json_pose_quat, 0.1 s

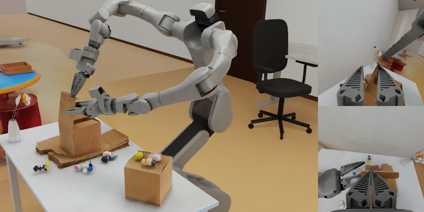R 462 -191 340, 49 4 -87, 15 -99 3, 0. L 491 -155 282, 54 -81 -21, -79 -58 19, 56. Base. Camera 1036 1454 897, -51 -79 -34, -84 54 0
{"right": {"position": [0.462, -0.191, 0.340], "rotation": [0.002, -0.964, -0.077, -0.254], "gripper": 0.000}, "left": {"position": [0.491, -0.155, 0.282], "rotation": [0.350, 0.718, -0.298, 0.522], "gripper": 0.056}, "base": [0.000, 0.000, 0.000]}

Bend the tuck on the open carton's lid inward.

{"right": {"position": [0.471, -0.191, 0.350], "rotation": [-0.002, -0.966, -0.058, -0.253]}, "left": {"position": [0.476, -0.135, 0.289], "rotation": [0.353, 0.719, -0.295, 0.521], "gripper": 0.057}, "base": [0.000, 0.000, -0.001]}
